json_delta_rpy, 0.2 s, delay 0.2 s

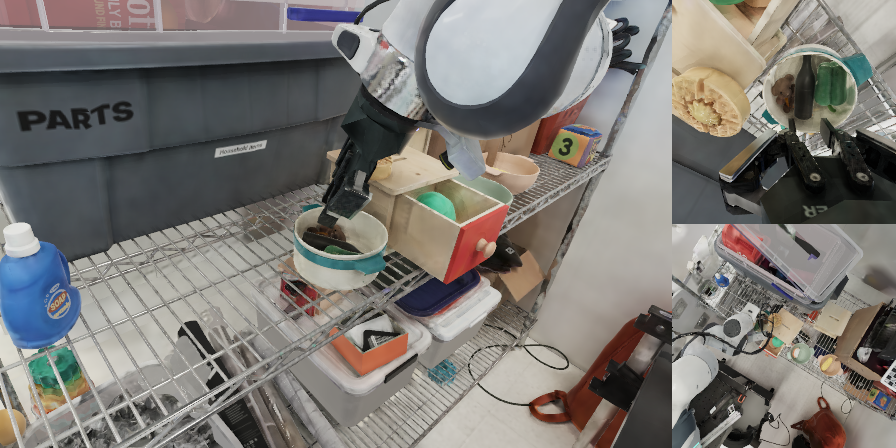R 698 61 95, 38 10 -92, -68 71 -20, 37. Camera 357 382 353, 61 -60 -51, -65 -75 10

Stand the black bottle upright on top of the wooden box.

{"arm": {"position": {"x": 0.1, "y": 0.1, "z": 0.4}, "rotation": {"roll": -0.1, "pitch": -0.2, "yaw": 0.2}}}
